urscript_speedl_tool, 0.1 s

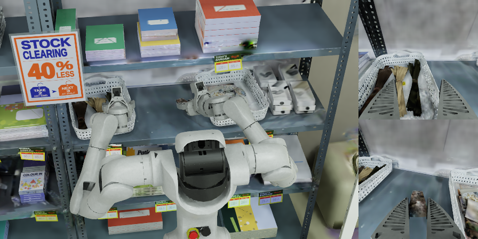R 21 1368 1820, -39 52 76, 89 1 45, 46. L -247 1324 1758, -11 47 88, 99 0 12, 109. Base. Camera 1451, 0 62 78, 100 0 0

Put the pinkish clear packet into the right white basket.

speedl(in_tool([0.087, 0.229, -0.077, -0.19, -0.01, 0.10]), a=5) # right
rq_move(222) # right
speedl(in_tool([0.000, 0.000, 0.000, 0.00, 0.00, 0.00]), a=5) # left
rq_move(22) # left
set_base([0.000, 0.000, 0.00])
